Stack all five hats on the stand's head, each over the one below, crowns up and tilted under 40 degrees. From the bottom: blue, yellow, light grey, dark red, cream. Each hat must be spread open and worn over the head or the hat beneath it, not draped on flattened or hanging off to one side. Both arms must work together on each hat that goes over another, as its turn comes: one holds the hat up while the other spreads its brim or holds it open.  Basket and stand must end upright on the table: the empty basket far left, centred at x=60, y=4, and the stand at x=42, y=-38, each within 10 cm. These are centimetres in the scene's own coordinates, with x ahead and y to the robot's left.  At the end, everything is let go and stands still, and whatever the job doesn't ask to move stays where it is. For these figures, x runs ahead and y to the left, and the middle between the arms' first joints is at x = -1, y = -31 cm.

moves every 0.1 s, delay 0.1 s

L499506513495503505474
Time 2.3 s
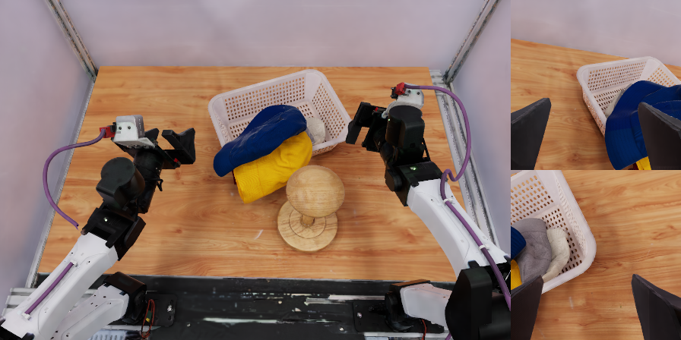C560 R566684393497540591598521494087 L456666377517497599594470483086

L497513526489506509474
L497516536485510513481
L499513541483513515500
L504508538484516515500
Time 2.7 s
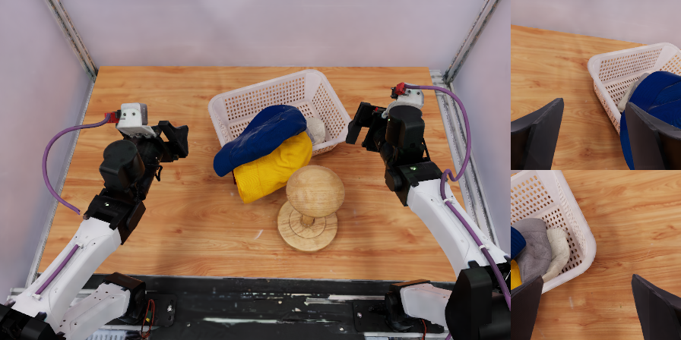C560 R566684393497540591598521494087 L453675386518516597596477486061

L505504535486517515500
L507506536487516514500
L509513536487515514500
L508511526490512511500
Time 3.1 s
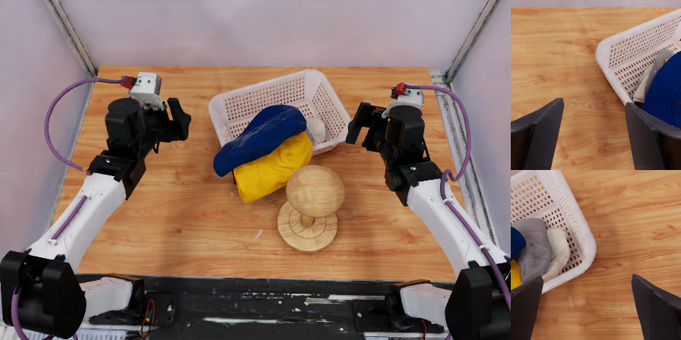C560 R566684393497540591598521494087 L453679397526533591596485478061

L510512525492511509500
L511511526494509508500
L513509533495508508500
L515513536495508508500
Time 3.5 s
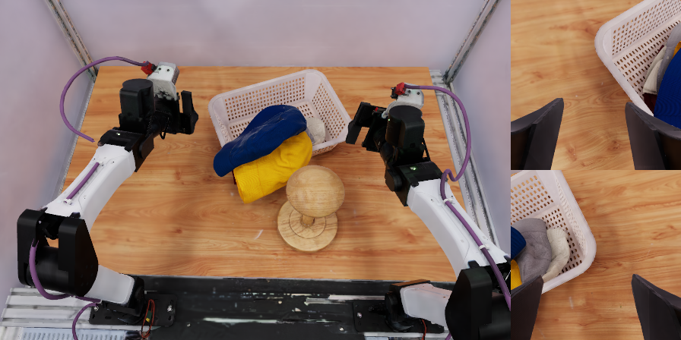C560 R566684393497540591598521494087 L456688406530548583595492471061

L518514535495508508500
L519512532496508507500
L517504524498507505500
L515501520498506504500
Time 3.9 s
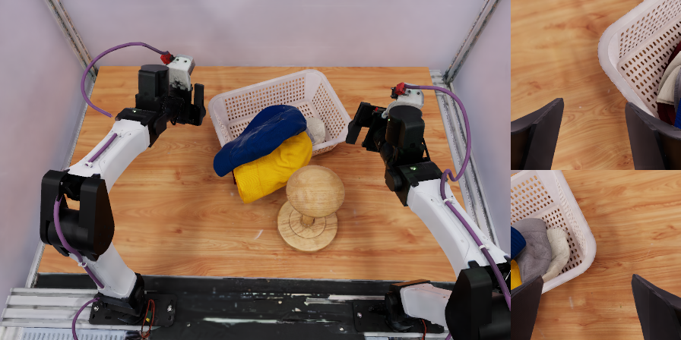C560 R566684393497540591598521494087 L460697416530557576594496466061

L512498519499506504500
L512497520500505503500
L512499517500505503500
L511499513499505503500
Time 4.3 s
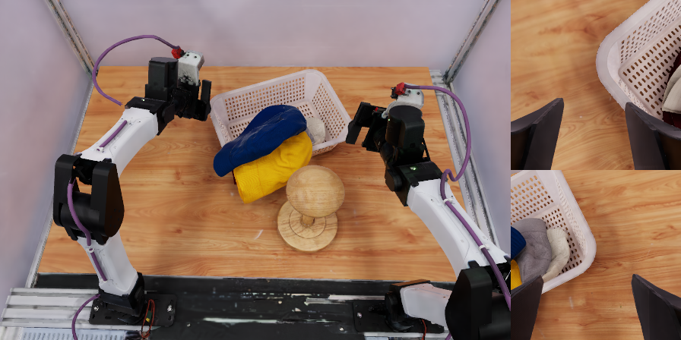C560 R566684393497540591598521494087 L461700421530561573593498464061

L510495512500504502500
L510492512501504502500
L509493511501504501500
L509493511501504502500
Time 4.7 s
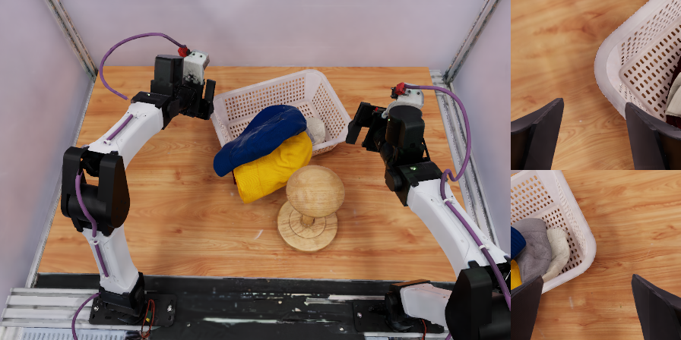C560 R566684393497540591598521494087 L463702423530564571593499462061

L509494511501503501500
L508493509502503501500
L508490507502503500500
L506488506503503500500
